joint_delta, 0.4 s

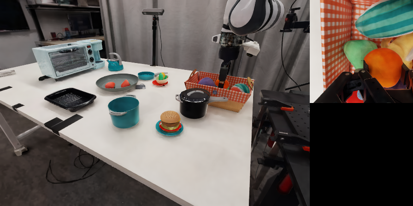R joints -17 14 -8 -152 10 168 -29, 369 -193 85, 1 -1 -100, 10 99 -1, 49. Camera 395 513 354, 35 -80 -49, -92 -39 -2

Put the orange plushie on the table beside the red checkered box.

R461408461523438376301460
